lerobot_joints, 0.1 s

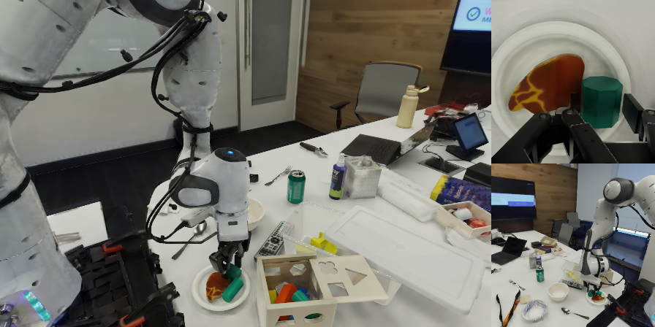R joints 4 44 3 -141 35 184 40, 403 3 36, -2 1 -100, 94 34 -1, 48. Camera 137 -514 651, 46 76 -45, 86 -51 0
{"j1.pos": 3.7, "j2.pos": 43.6, "j3.pos": 3.0, "j4.pos": -140.9, "j5.pos": 35.0, "j6.pos": 183.9, "j7.pos": 40.0, "grip.pos": 55}

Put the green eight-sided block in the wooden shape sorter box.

{"j1.pos": 2.3, "j2.pos": 44.8, "j3.pos": 4.1, "j4.pos": -140.3, "j5.pos": 34.7, "j6.pos": 186.0, "j7.pos": 39.1, "grip.pos": 8}
